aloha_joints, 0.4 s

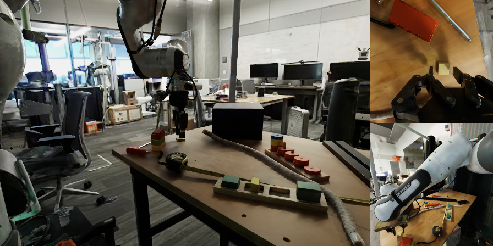R joints 27 39 5 -91 -4 129 59, 595 357 27, -3 -2 -100, 42 91 -3, 46. Camera 61 -304 257, 63 75 -21, 76 -65 -3
[0.471, 0.686, 0.085, -1.586, -0.075, 2.254, 1.022, 0.58]

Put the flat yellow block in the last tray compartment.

[0.472, 0.704, 0.083, -1.602, -0.082, 2.317, 1.018, 0.58]
